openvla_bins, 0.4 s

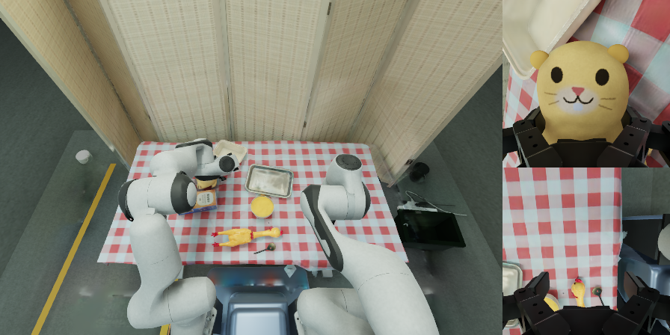R 274 175 967, 2 59 81, -3 81 -58, 85. L -188 10 1371, -27 7 96, 40 91 4, 77. Camera 1198, 0 -56 -83

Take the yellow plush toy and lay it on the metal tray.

99 106 142 138 119 158 255 135 111 95 122 136 136 111
